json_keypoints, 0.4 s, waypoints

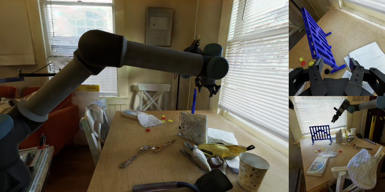R 918 73 279, 45 46 -77, 40 -87 -29, 55. Camera 277 -524 443, 38 89 -23, 92 -39 2
{"arm": {"points": [864.8, 17.4, 371.3, 903.6, 105.2, 290.1, 933.3, 40.0, 268.3]}}

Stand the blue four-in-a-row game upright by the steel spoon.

{"arm": {"points": [869.4, 102.5, 378.1, 899.7, 190.5, 293.6, 954.7, 139.5, 293.5]}}
